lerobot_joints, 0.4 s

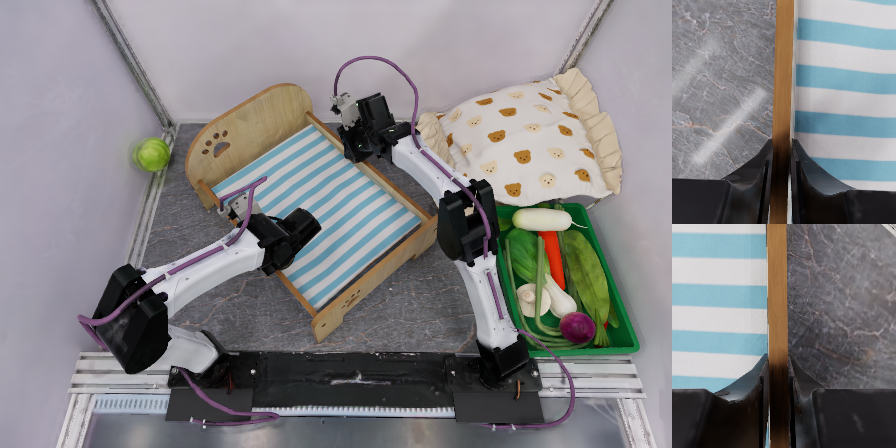R joints 27 137 124 -29 -10 -10, 540 6 109, 56 50 -66, 66 -75 0, 12. L joints -43 81 57 -60 -48 -83, 249 214 117, 55 50 -67, 67 -74 0, 12. Camera -161 9 949, 50 3 -87, 1 -100 -3
{"right_j1.pos": 27.3, "right_j2.pos": 137.3, "right_j3.pos": 124.1, "right_j4.pos": -29.1, "right_j5.pos": -9.9, "right_j6.pos": -9.6, "right_grip.pos": 14, "left_j1.pos": -42.8, "left_j2.pos": 81.3, "left_j3.pos": 56.6, "left_j4.pos": -60.2, "left_j5.pos": -48.2, "left_j6.pos": -82.6, "left_grip.pos": 14}

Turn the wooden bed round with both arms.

{"right_j1.pos": 27.3, "right_j2.pos": 137.6, "right_j3.pos": 119.6, "right_j4.pos": -18.7, "right_j5.pos": -11.5, "right_j6.pos": -8.7, "right_grip.pos": 0, "left_j1.pos": -43.4, "left_j2.pos": 81.5, "left_j3.pos": 53.7, "left_j4.pos": -57.1, "left_j5.pos": -55.6, "left_j6.pos": -82.7, "left_grip.pos": 0}
